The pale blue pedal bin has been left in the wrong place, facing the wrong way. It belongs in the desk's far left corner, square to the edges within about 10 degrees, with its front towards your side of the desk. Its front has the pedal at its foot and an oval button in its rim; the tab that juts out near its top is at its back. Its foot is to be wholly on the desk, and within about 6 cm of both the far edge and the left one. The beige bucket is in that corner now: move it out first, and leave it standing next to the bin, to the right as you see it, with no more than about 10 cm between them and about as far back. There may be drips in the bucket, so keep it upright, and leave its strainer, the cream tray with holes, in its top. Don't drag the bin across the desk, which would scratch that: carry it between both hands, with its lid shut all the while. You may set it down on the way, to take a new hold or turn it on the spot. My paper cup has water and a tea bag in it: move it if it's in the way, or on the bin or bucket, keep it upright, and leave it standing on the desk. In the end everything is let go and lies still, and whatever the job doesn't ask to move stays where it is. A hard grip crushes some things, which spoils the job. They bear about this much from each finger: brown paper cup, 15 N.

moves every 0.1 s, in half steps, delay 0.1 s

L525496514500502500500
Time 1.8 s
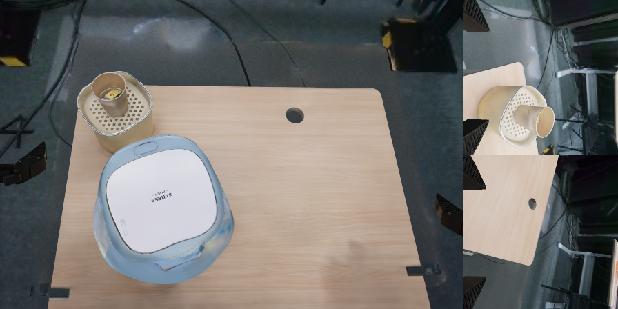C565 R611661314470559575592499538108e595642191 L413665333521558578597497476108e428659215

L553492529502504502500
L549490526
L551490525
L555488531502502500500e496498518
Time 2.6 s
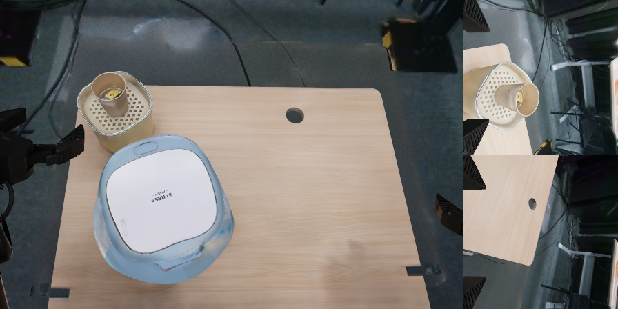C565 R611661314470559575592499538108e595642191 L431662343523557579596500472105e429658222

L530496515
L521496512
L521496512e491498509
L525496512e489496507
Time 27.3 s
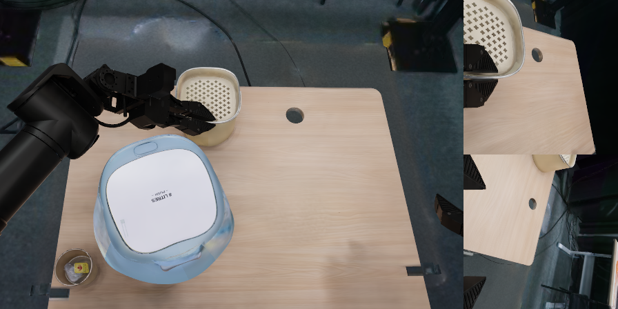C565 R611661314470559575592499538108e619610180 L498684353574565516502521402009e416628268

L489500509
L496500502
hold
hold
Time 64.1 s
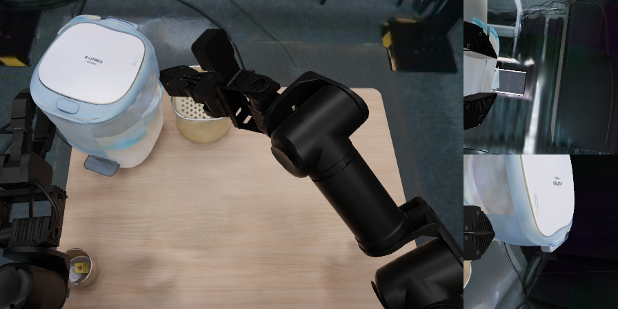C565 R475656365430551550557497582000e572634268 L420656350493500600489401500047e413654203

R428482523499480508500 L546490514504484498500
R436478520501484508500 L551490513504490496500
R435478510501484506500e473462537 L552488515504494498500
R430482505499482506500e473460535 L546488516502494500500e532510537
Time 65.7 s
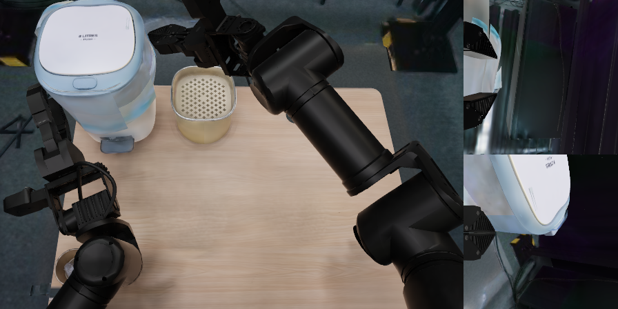C565 R468656386426551543549496587000e562617283 L420656352461500592489401496047e428658219

R444480465499488506500 L541486512502510500500
R444480465499488508500 L541488512504510500500
R442478465501488508500 L541486512504510500500
R444478465499488508500 L542488514504510500500
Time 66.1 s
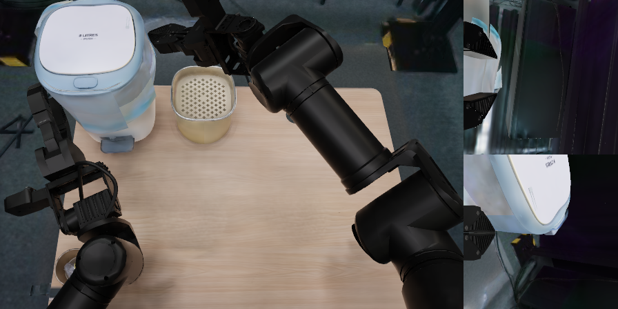C565 R468656386426551544549496587000e561617283 L420656352460500592490401496047e428658220

R444480465499486508500 L542488514502512500500
R444480465499486508500 L542488514502512500500
R444478465501488508500 L541486512504512500500
R444478465501488508500 L543486512504510500500
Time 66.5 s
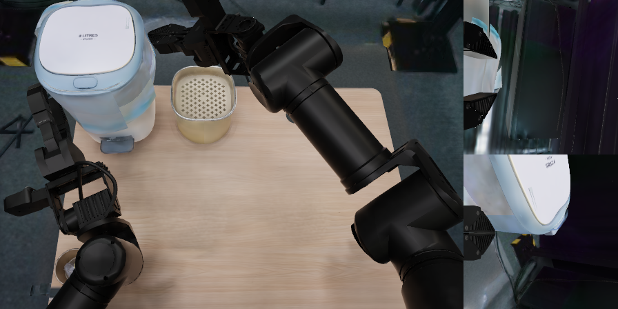C565 R468656386426551543548497587000e561617283 L420657352460500592489401496047e428658220

R446478465499488508500 L544486514504510500500
R446480465499488508500 L544488514502512500500
R446480465499488508500 L542488514502512500500
R446480465499488508500 L542486514504512500500
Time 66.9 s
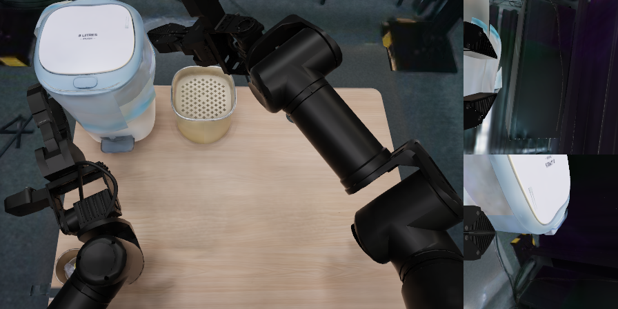C565 R468656386426551544549496587000e561617283 L420656352460501592489401496047e428658220

R446480465499488508500 L544486514504512500500
R446480465499488508500 L544486514504512500500
R448486457499490510500 L539488512502514504500
R447494451497494514500 L537488511501518506500
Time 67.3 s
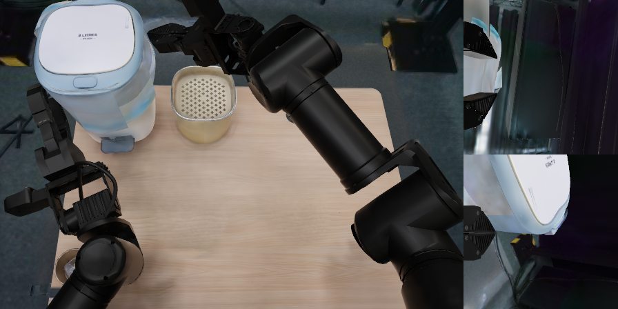C565 R468656386426551544549496587000e561618282 L420656352460500592490401496047e426658219

R451508446496496516500 L539500508501520508500
R453514448495494515500 L541508508501520506500
R451506454497492512500 L541504510502516504500
R450500461499490510500 L543504510502514502500e490496503
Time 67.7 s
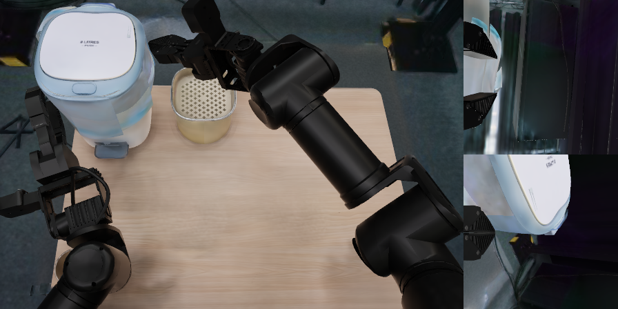C565 R468662383426548547553499585000e563622280 L418659351464500593494400498047e422657218

R451498467499488510500e496498502 L545504512504514500500e493498507
R453502466499488508500e496494504 L545508512502512500500
R455500468499488506500 L547504512502512500500
R453496468499490508500 L545502512504512500500
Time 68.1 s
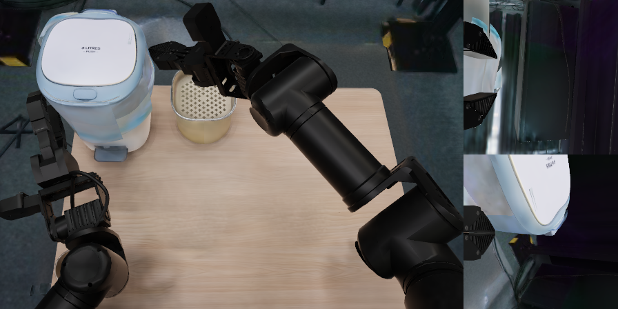C565 R468665382425548546553500585000e564623279 L418662351465500594495400498047e421657217

R453494470499490508500 L545500512504512500500
R451496467499488508500 L543502512502510500500
R449496467499488506500 L541504512502510498500
R447492467499490506500 L541500512504510498500
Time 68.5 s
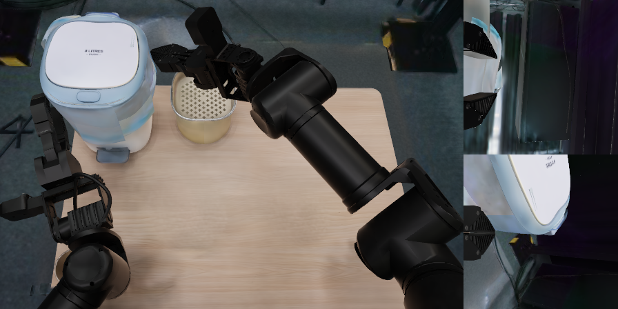C565 R468667383425548546553500585000e563623279 L419665351465500594495400498047e422657217

R447486467499490508500 L541492512504512500500
R447484467499488508500e492494505 L541490512504512500500e495498509
R447482467499488508500e494494505 L543488512504512500500
R451480468501488506500 L547486514504512500500
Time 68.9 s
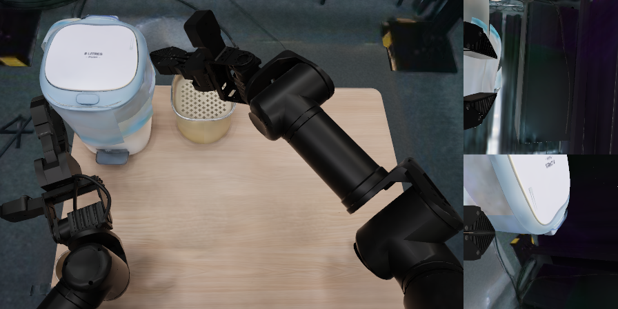C565 R468668382425548546553500585000e563623279 L418665351465500594495400498047e421657218

R451480468501490508500 L547486514504512498500
R451480467499488508500 L545486512504510498500
R451480467499488508500 L545486512504510498500
R451480467499488508500 L545486512504512500500
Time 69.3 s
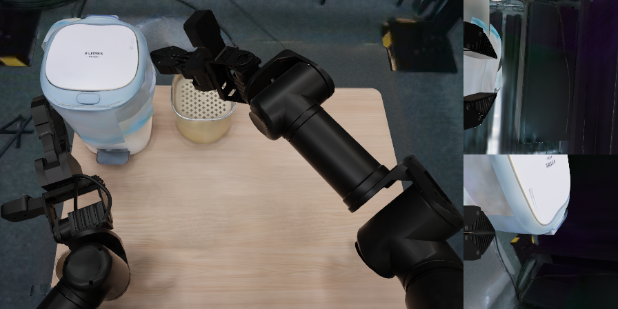C565 R468668383425548547553500585000e563622280 L418665351465500594495400498047e421657218

R451480467499488508500 L546486514504512500500
R451480467499488508500 L546486514504512500500
R451480468499488508500 L546486514504512498500
R451480468499488508500 L545486512504512498500
R451480468499490508500 L545486512504512500500
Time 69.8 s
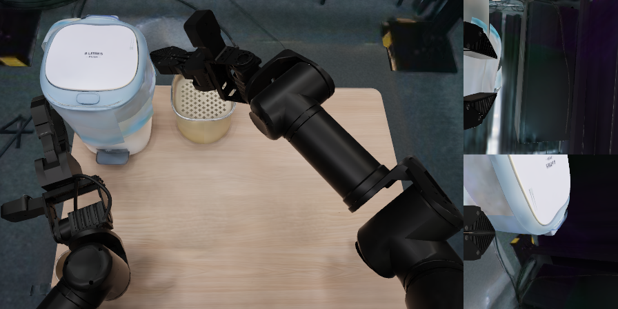C565 R468668383425548546553500585000e563622280 L418665351465500594495400498047e421657218

R451480467499490508500 L545486512504512500500
R451480467499490508500 L545486512504512500500
R451480467499488508500 L545486512504512500500
R451480467499488508500 L545486512504512498500
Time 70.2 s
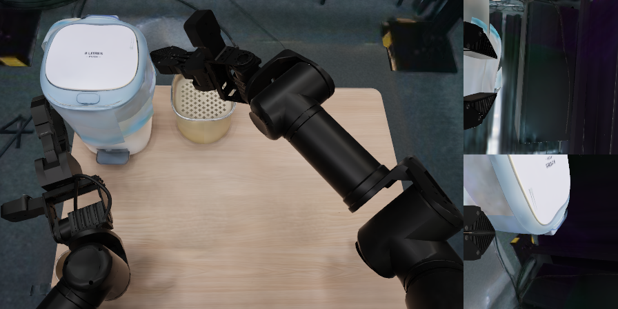C565 R468668383425548547553500585000e563622280 L418665351465500594495400498047e421657218

R451484467499488508500 L545492512504512498500
R451490468499488508500 L545496512504512500500
R474496482499488506500 L523498508504512500500
R498502496499490506500 L500500502502510498500
R502502500500492504500 L498498500502508498500
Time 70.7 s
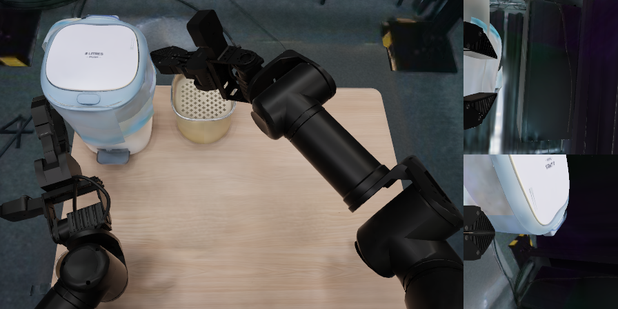C565 R468668382422546543549502587000e563621280 L418666351469499595494400497047e419656216

R521500514 L480494484
R541494528 L461492470
R561488532 L457488452
R571482527 L466484441
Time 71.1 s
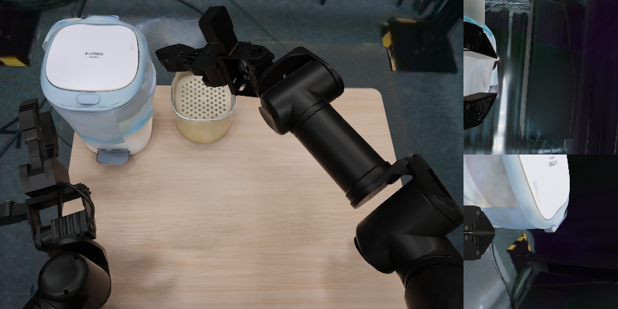C565 R473668385421545541547502588000e564620281 L412664346470498595494400496047e414654210

R558486519 L479488452
R550480497 L497486450
R546478482 L513482445
R552482481 L519484446
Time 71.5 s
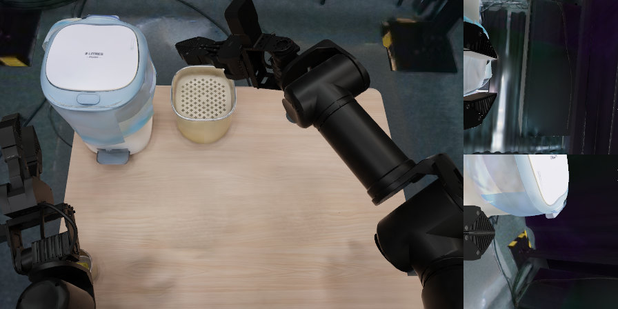C565 R484664386421545542548501588000e572619280 L411660335470498595494400496047e409652202

R535492485 L515492464
R527490487 L511492471
R527492487 L511492473
R529492489 L512494475
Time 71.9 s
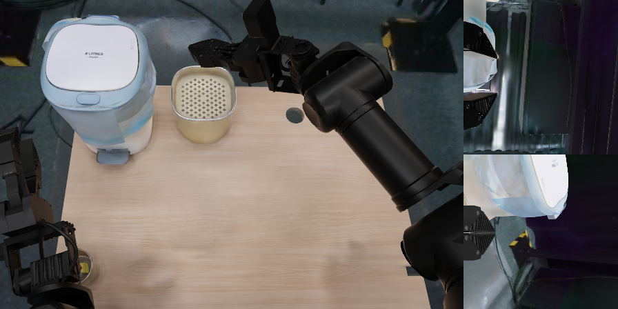C565 R490661383421545542547501588000e580620278 L413658329470498595494400496047e409650196

R523494490 L510496479
R519496492 L506496483
R518496494 L507496485
R516498495 L505496487
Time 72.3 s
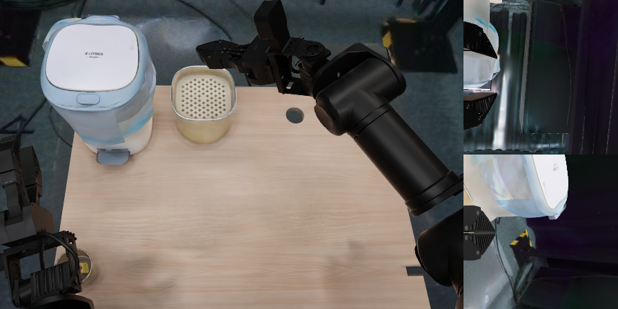C565 R493660381421545542548501588000e584620276 L414657325470498595494400496047e408649193

R514496495 L505498487
R516498496 L505498487
R516496496 L507496489
R510498497 L505498493
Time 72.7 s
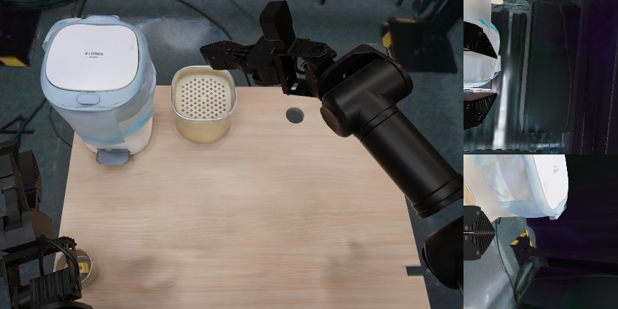C565 R495659380421545542548501588000e586620275 L415656323470498595494400496047e408649192

R506500499
R504502500
R504502500
R504502500
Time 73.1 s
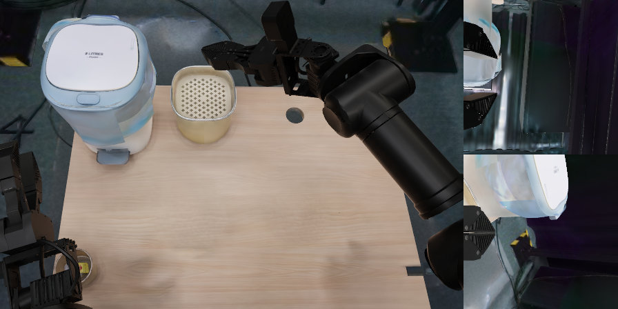C565 R495659380421545542548501588000e586620275 L415656323470498595494400496047e408649191

R504500502
hold
hold
hold
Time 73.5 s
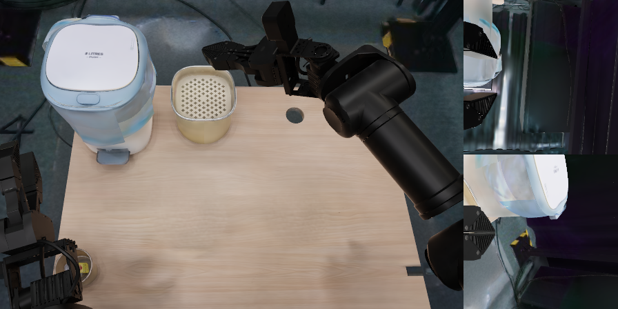C565 R495659380421545542548501588000e587620275 L415656323470498595494400496047e408649191

hold
hold
hold
hold
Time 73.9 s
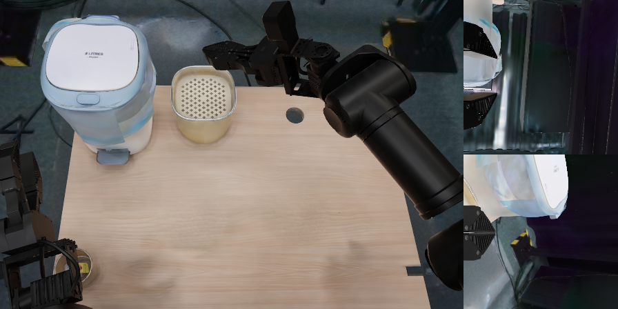C565 R496659380421545542548501588000e587620275 L415656323470498595494400496047e408649191

hold
hold
hold
hold
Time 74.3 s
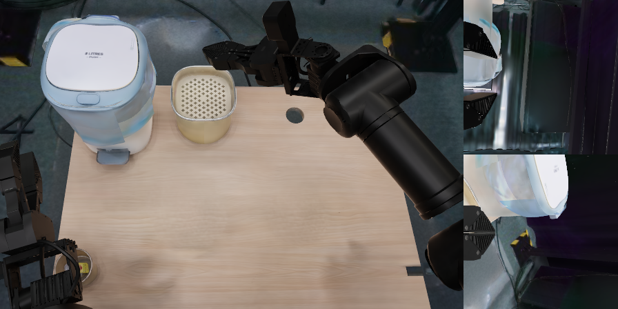C565 R496659380421545542548502588000e587620275 L415656323470498595494400496047e408649191

done
